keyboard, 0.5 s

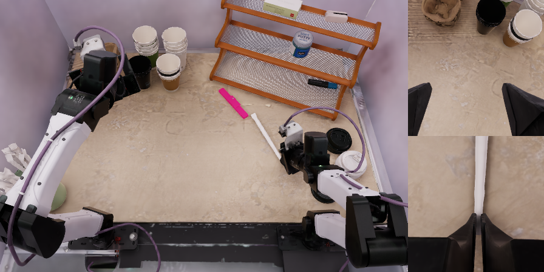R 262 946 433, -31 70 64, 90 -1 44, 4. L -248 676 528, -18 54 82, 94 -14 30, 86. Camera 971, 0 88 48, 100 0 0

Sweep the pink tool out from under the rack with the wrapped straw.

R> a1 s1 x2
